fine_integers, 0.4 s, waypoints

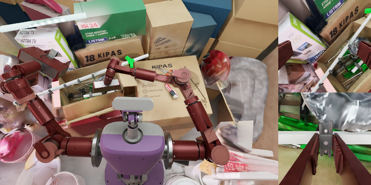R 397 230 81, 11 32 -94, 36 -90 -26, 16. L 380 376 453, 79 -1 -61, -33 -85 -40, 92. Camera -118 -23 1027, 48 0 -88, 3 -100 1
39662,22990,8139,-27913,-4964,-2356,1626,37981,37622,45306,-25369,7193,-12446,9200

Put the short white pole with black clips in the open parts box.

39725,22975,8350,-27891,-4953,-2314,5737,37972,37621,45324,-25371,7189,-12442,9200
